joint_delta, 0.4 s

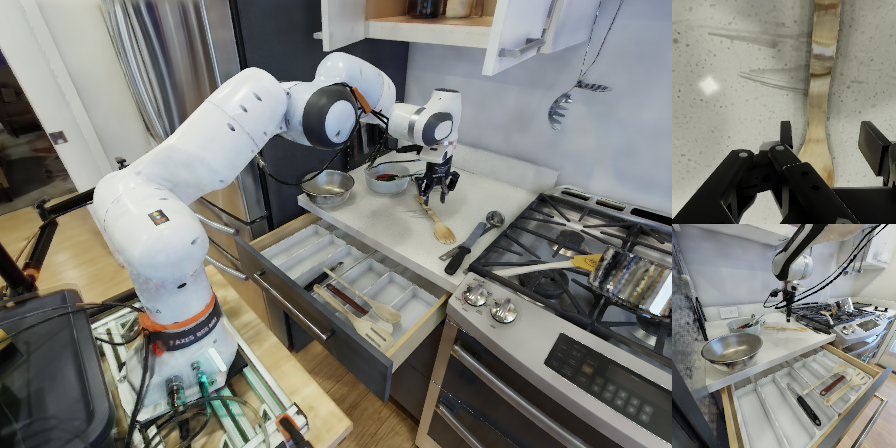R joints 3 59 -4 -60 2 121 119, 786 1 71, 2 -3 -100, 87 -49 3, 52. Camera -41 -505 637, 52 63 -58, 76 -64 -2

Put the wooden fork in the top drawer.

R496548510562509492503501
